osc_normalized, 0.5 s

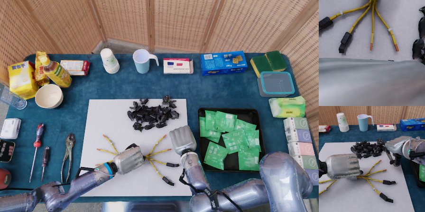R 363 -102 55, -9 23 -97, 94 35 -1, 12, tips -21 93 111, -38 111 135, -48 81 99, -53 75 77, -67 75 62. L 316 84 28, 26 5 -97, 24 -97 1, 12, tips -2 93 114, 16 108 142, 21 86 90, 34 80 75, 51 84 68. Camera 222 -29 840, 37 1 -93, 1 -100 0

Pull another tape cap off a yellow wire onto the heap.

[0.321, 0.174, 0.045, 0.001, -0.002, 0.104, 0.93, 0.000, 0.000, 0.000, 0.000, 0.000, 0.000, 0.000, 0.000, 0.000, 0.000, 0.000, 0.000, 0.000, 0.000, 0.000, 0.000, 0.000, 0.000, 0.000, 0.000, 0.000, 0.78, 0.000, 0.000, 0.000, 0.000, 0.000, 0.000, 0.000, 0.000, 0.000, 0.000, 0.000, 0.000, 0.000, 0.000, 0.000]
